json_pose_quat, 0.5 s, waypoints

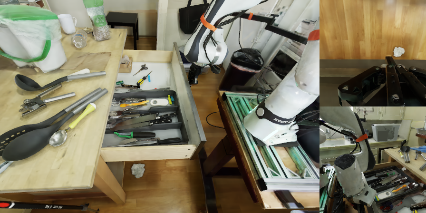R 289 -298 -137, 13 -1 -99, -7 100 -2, 0. Camera 486 372 419, -3 -66 -75, -100 -2 5
{"arm": {"position": [0.289, -0.298, -0.137], "rotation": [0.065, -0.037, 0.997, -0.005], "gripper": 0.000}}

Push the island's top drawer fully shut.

{"arm": {"position": [0.409, -0.291, -0.148], "rotation": [0.133, -0.036, 0.990, 0.004]}}
